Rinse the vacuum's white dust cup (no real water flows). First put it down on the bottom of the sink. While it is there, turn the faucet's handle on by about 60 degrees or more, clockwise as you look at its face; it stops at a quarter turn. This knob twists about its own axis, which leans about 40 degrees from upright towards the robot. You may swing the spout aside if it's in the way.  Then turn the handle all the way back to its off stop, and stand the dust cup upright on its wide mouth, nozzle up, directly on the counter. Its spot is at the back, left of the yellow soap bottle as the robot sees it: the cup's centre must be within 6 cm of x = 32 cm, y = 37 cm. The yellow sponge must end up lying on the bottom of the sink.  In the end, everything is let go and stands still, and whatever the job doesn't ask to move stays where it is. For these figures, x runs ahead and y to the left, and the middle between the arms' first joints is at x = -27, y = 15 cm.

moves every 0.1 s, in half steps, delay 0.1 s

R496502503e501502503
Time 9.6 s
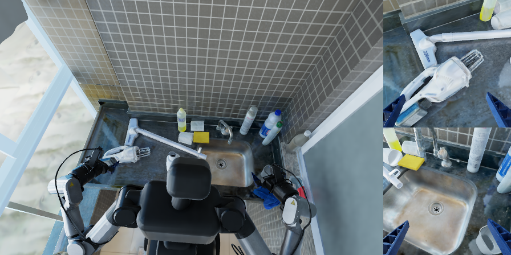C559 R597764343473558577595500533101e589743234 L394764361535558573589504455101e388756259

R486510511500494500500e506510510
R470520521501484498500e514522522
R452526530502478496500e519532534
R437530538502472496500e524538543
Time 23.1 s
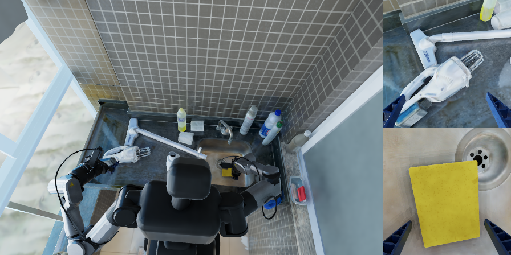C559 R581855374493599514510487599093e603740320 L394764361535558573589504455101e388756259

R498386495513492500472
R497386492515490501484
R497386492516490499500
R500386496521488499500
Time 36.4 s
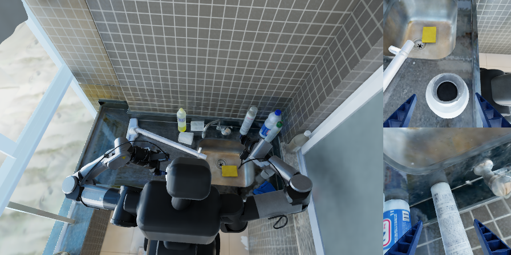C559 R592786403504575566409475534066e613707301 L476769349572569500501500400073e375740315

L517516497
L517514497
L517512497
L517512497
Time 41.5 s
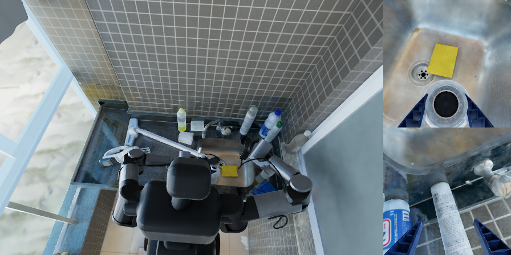C559 R592786403504575566409475534066e613707301 L544818364570569517524500403042e431760352

L503498499
L504498497
L501498498
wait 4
L500502500
L500506500
L500508500
L500506500
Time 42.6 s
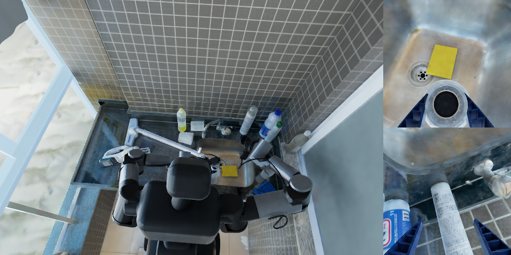C559 R592786403504575566409475534066e613707301 L544819364571569517523500403042e431760352

L501506498499502502490
L501508498
L503508499
L504506497
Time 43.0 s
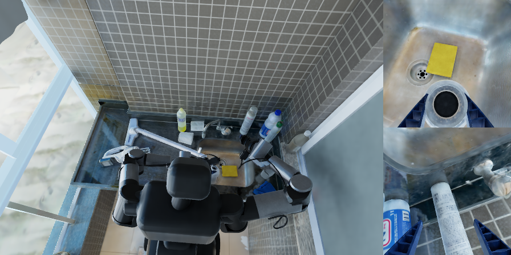C559 R592786403504575566409475534066e613707301 L544820364570570516523500403042e431760352

L501502498500500500522
L501502498500500500522
L500502500500500500514
hold
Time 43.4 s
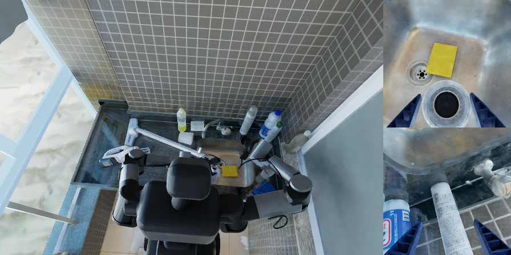C559 R592786403504575566409475534066e613707301 L544820364570569516523500403061e431761352

hold
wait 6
R490506506e499506511
R464518525e492518539
R429530546e482532574
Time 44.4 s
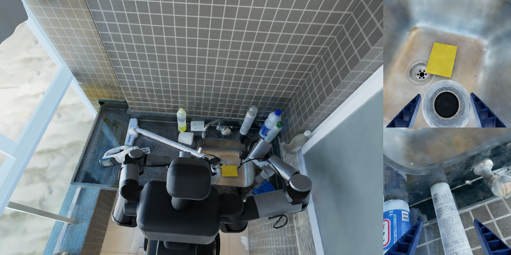C559 R590787405505575566410475535066e611710306 L544820364570569516523500403062e431761351

R403534557e471544592
R394532558e461546594
R401524548e459540580
R431514531e470528552
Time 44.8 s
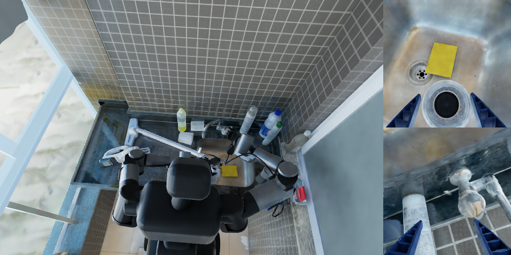C559 R573793415505575566410475535066e607716319 L544820364570569516523500403062e431761351

R471504515e488512521
R496500505
hold
hold
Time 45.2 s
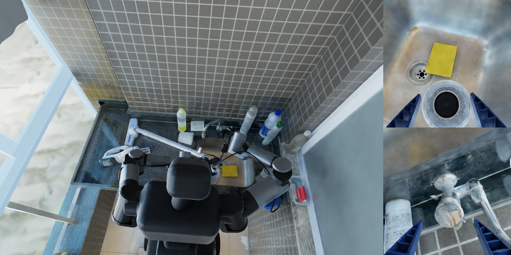C559 R567794418504575566409475534066e603719325 L544820364570569516523500403062e431761351

hold
R500514513e493510510
R500540538e481528526
R499548539e476532531
R498530517e488518516
R499510502
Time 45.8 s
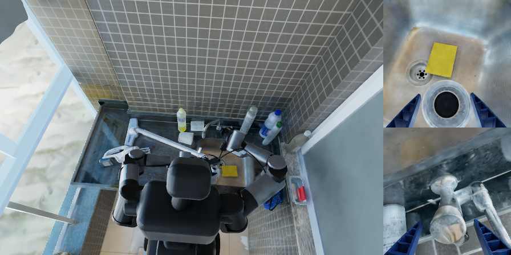C559 R567801424504575566409475534066e600723329 L544820364570569516523500403062e431761351

hold
hold
hold
hold
R500500500500500500465
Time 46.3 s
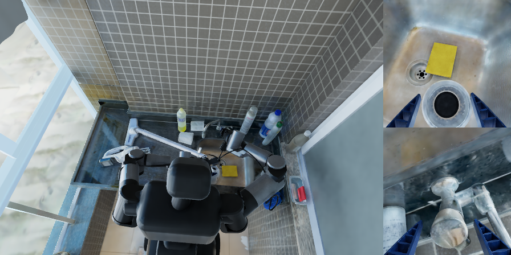C559 R567801424504575566409475534066e600724329 L544820364570569516523500403062e431761351

R500500500500500500465
R499500502500500500479
R500500500500500500491
R500500500500500500490
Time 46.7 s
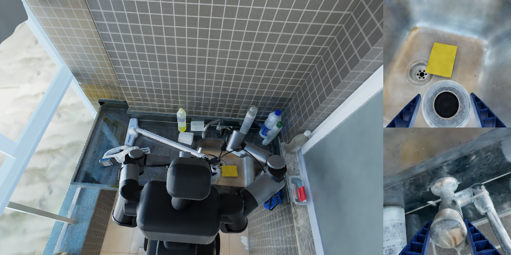C559 R567801424504575566409475534042e600724329 L544820364570569516523500403062e431761351

R500500500500500500490
R500500500502522519490
R500500500503544539490
R500500500503560553490
R500500500503570562490
R500500500504572564490
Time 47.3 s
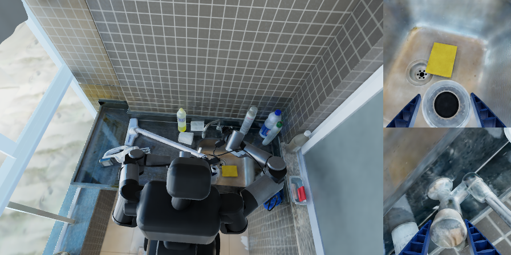C559 R567801424504575566440449562042e600727328 L544820364570569516523500403062e431761351

R501498503504572564490
R501498503505562554490
R501498503505552545490
R503496504502526523490
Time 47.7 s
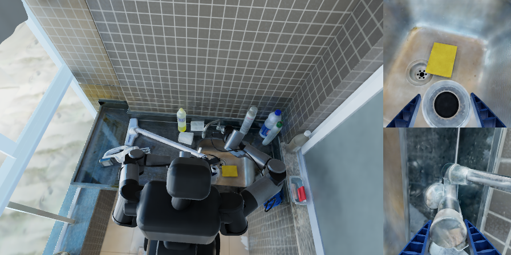C559 R566801424505575566503434575042e600732327 L544820364570569516523500403062e431761351

R503496504500504504490
R503496504
R503496504
R503496504
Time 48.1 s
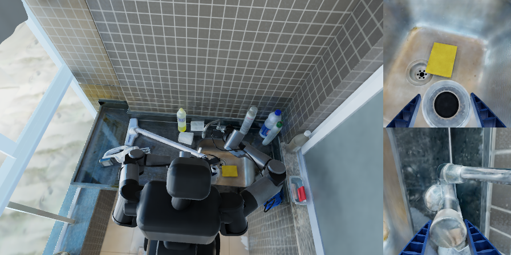C559 R566801424504575566512434575042e600733327 L544820364570569516523500403062e431761351

R503496504
R503496504
R503496504
R503496504500480482490
R503496504499458462490
R503496504499442448490
R501496503498432441490
R501498503497430438490
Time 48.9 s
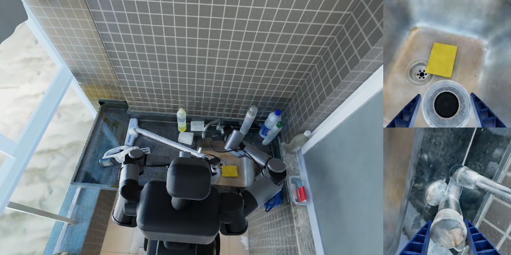C559 R566801424504575566457442569042e600729328 L544820364570569516523500403062e431761351

R501498503497428438490
R501498503498442450490
R500498500499456462490
R500500500497466470490
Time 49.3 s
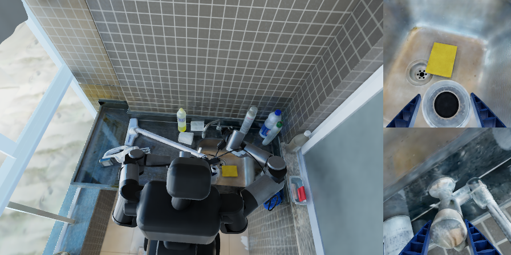C559 R567801424504575566417466544042e600725329 L544820364570569516523500403062e431761351

R500500500498472477490
R500500500499486488490
hold
hold
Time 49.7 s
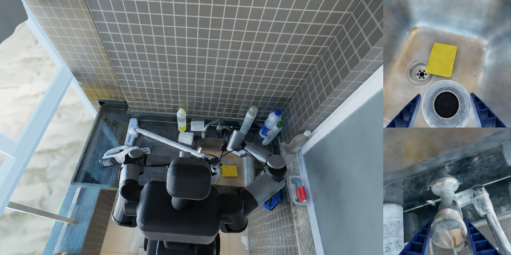C559 R567801424504575566407478530041e600723329 L544820364570569516523500403062e431761351

hold
R501500498500500500522
R501500498500500500522
R502500501500500500514
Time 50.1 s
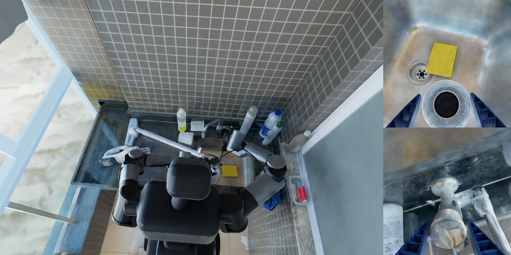C559 R567801424504575566407479530054e600723329 L544820364570569516523500403062e431761351

hold
hold
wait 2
R499476479
R499452457
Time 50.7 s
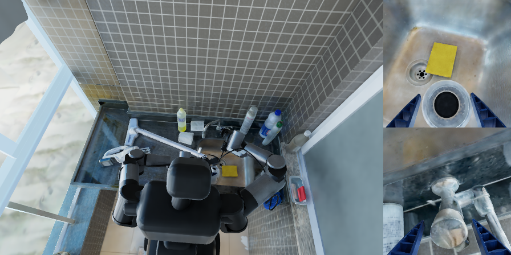C559 R567800423504575566407479530061e601722328 L544820364570569516523500403062e431761351

R513442455
R526444459
R544448464
R550450466
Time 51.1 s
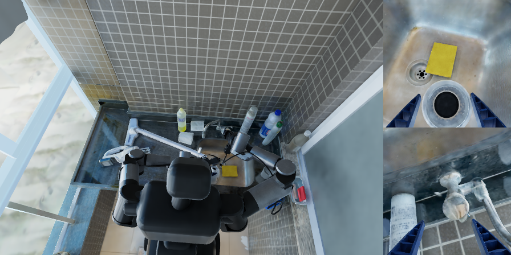C559 R571790414504575566407479530061e606715319 L544820364570569516523500403062e431761351

R553450468
R551450469
R530470484
R508488497
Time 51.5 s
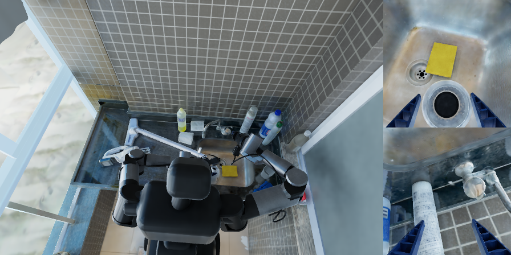C559 R582781407504575566407479530061e611709308 L544820364570569516523500403062e431761351

R496498498
hold
hold
hold
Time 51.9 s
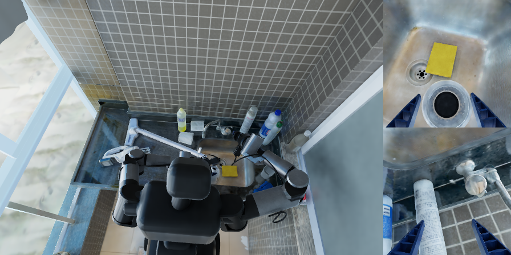C559 R581781407504575566407479530061e611708307 L544820364570569516523500403062e431761351

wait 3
L500500500500500500470
L500500500500500500470
L500500500500500500482
L500500500500500500490
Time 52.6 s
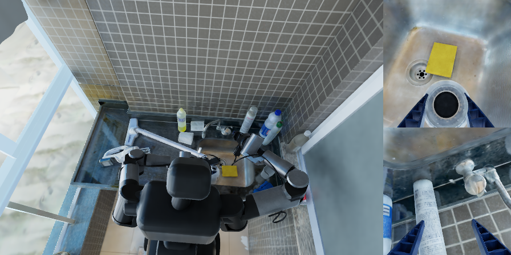C559 R581781407504575566407479530061e611708307 L544820364570569516523500403042e431760352

L500500500500500500490
L500500500500500500491
L501454498
L501410498
L507382503
L502386505
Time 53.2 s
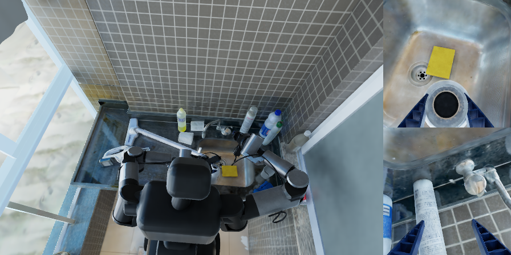C559 R581781407504575566407479530061e611708307 L544810363569570515523499403042e431755354

L503386504
L503386504
L503386504
L503386504
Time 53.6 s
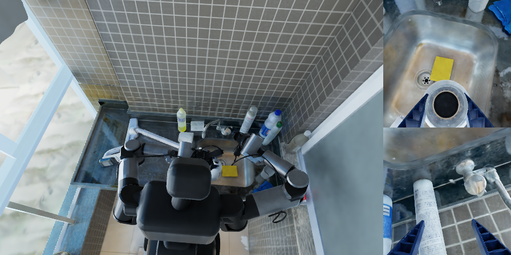C559 R581781407504575566407479530061e611708307 L544788363569570515523499403042e432743359

L498386504
L494386504
L465402512504494497490
L438416517504488497490
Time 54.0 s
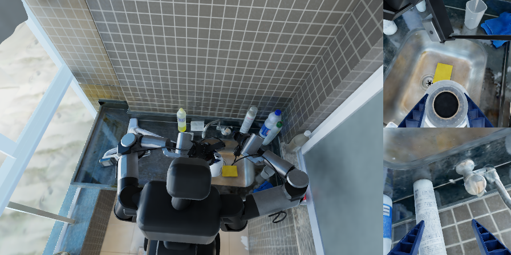C559 R581781407504575566407479530061e611708307 L541763364570570517524499403042e430730362

L419432521503486499490
L414434521504488497490
L412438522503486499490
L412440522503486499490
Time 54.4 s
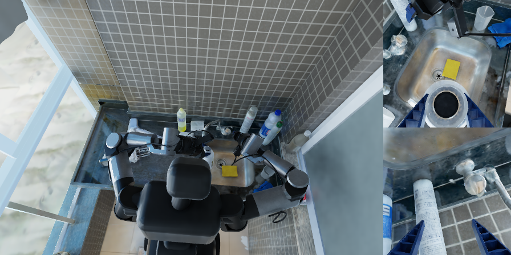C559 R581781407504575566407479530061e611708307 L526752367568570523532500405042e418722359

L413438520501486498490e419448461
L412440522501486498490e419446452
L413436522503486499490
L413436520503486499490
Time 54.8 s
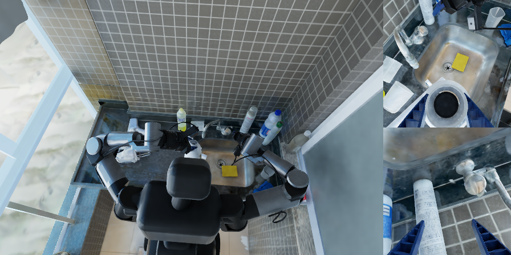C559 R581781407504575566407479530061e611708307 L507741370566570529541499409042e402714352

L448462515503490499490
L485486508
hold
hold
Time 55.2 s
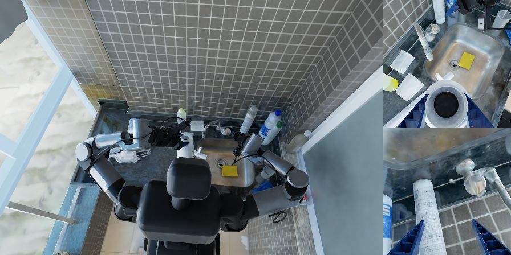C559 R581781407504575566407479530061e611708307 L499734373564569533546500411042e395710346

L497498514499496497490e498500499
L489502555497488496490e495502496
L473510611495476493490e490506493
L444522657493464492490e486508491
L408542684496456494490e484510488
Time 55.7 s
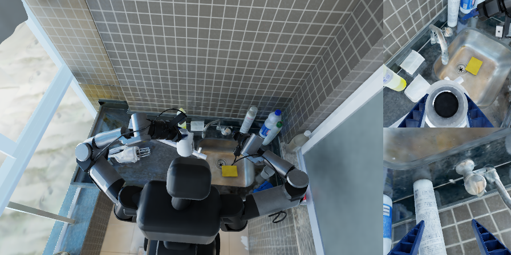C559 R581781407504575566407479530061e611708307 L495736388563568538556496417042e394711345

L372558691498452499490e483510485
L343572677500452504490e485508486
L334570649503456508490e486508487
L353560606502466510490e489506490
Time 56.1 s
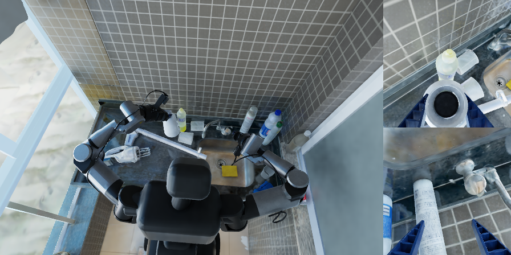C559 R581781407504575566407479530061e611708307 L468748426547568557580496439042e391713342

L404536560501478507490e494502495
L462512524501490503490e498500499
L495500506
L499496502
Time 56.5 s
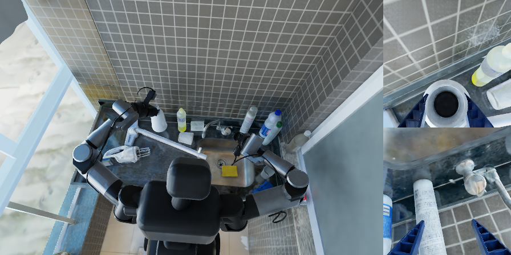C559 R581781407504575566407479530061e611708307 L452755436536570562587500451042e390714341

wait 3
L505534513e505512507
L516604528e513536520
L519630520e516544521
L510576503e508524511
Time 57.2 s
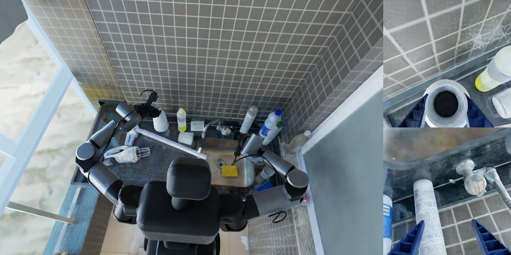C559 R581781407504575566407479530061e611708307 L453766440536568563587500451042e391717343

L504514502
L501498503
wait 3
L502504501
L502508501
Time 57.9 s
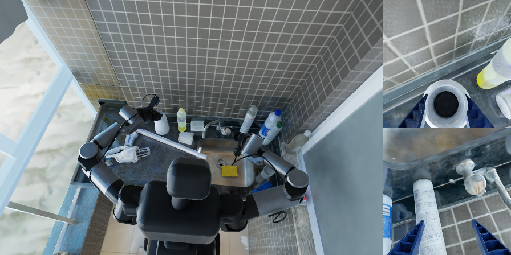C559 R581781407504575566407479530061e611708307 L454772441536569563587500451042e392720344

L503512499
L500512500
L500508500499502502532
L500504500499502502532
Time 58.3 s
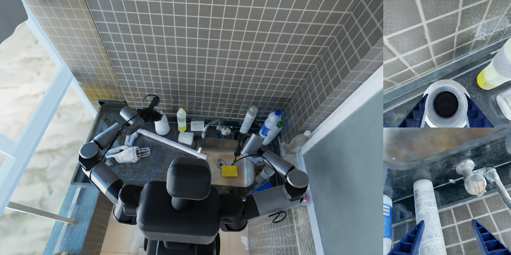C559 R581781407504575566407479530061e611708307 L454773441536569563587500451046e392720344

L501502498500500500521
L502504496
L502504496
L499504497
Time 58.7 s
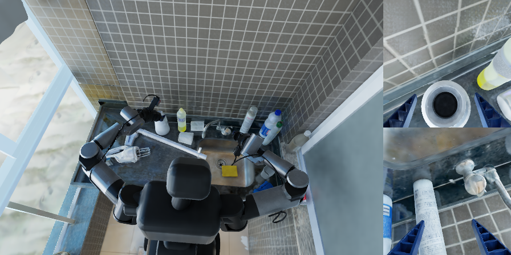C559 R581781407504575566407479530061e611708307 L455773441536569563587500450072e391720344

L499504497
L482472469498500499507
L466440441498500499507
L459418438
L463422435
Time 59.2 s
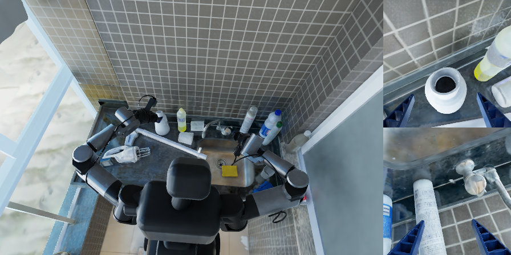C559 R581781407504575566407479530061e611708307 L450766433536570562587499450078e386715338

L463420435
L463420435
L479452465
L495484493
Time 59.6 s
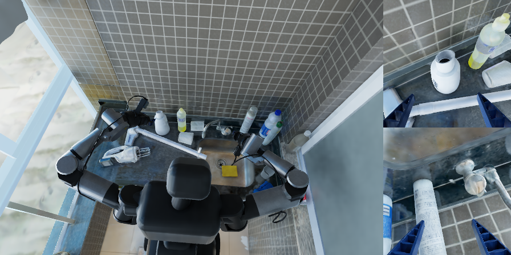C559 R581781407504575566407479530061e611708307 L443752420536569562587499450078e380706325

hold
hold
hold
hold
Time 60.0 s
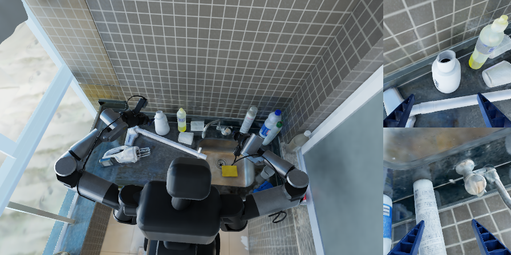C559 R581781407504575566407479530061e611708307 L442751420536569562587500450078e379705324

hold
hold
hold
hold
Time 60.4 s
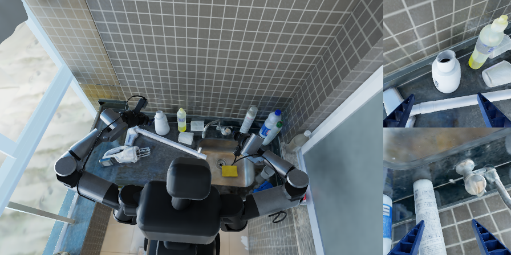C559 R581781407504575566407479530061e611708307 L442751420536569562587500450078e379705324

hold
hold
hold
hold
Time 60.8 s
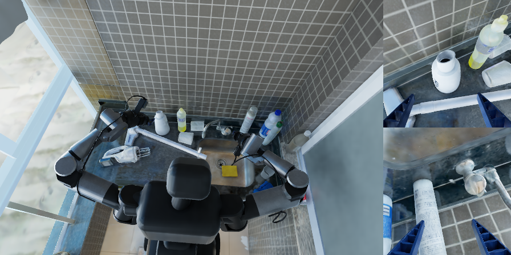C559 R581781407504575566407479530061e611708307 L442751420536569562587500450078e379705324

done
